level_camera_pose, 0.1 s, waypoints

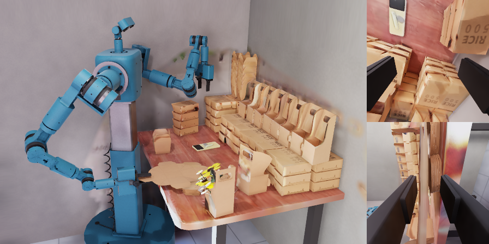R -175 870 1563, 96 1 29, -1 100 0, 28. L 130 561 2176, 0 100 0, -58 0 81, 72. Camera 896, 0 34 94, 100 0 0
R456718641596501529499600500028 L533640794500600500442500581072

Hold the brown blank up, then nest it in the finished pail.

R457718641595501530499600500027 L533640794500600500442499581072
